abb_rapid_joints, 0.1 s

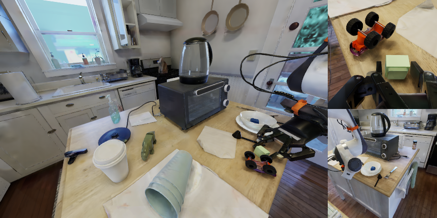R joints -37 20 6 -153 81 124 10, 367 -9 17, 39 74 -55, 89 -46 0, 47. Camera 381 411 351, 71 -53 -47, -63 -77 -7
MoveAbsJ [-36.7,19.9,5.6,-152.7,80.6,123.9,10.0], vmax, fine, tool0;
g_MoveTo 47.5;

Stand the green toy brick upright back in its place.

MoveAbsJ [-36.7,19.8,5.5,-152.6,80.5,123.8,10.2], vmax, fine, tool0;
g_MoveTo 7.0;
